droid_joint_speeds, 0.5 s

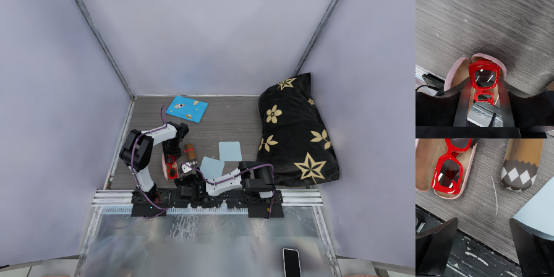R joints 93 108 60 -10 48 49, 86 102 44, 72 40 -57, 49 -87 0, 89. L joints -29 104 64 -65 -16 -47, 210 218 37, -8 36 -93, 27 -89 -37, 45. Camera -179 -15 954, 50 1 -87, 0 -100 -1

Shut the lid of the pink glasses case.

[0.00, 0.00, 0.00, 0.00, 0.00, 0.00, 0.00, -0.06, -0.09, 0.35, -0.40, 0.09, 0.01, 0.33]
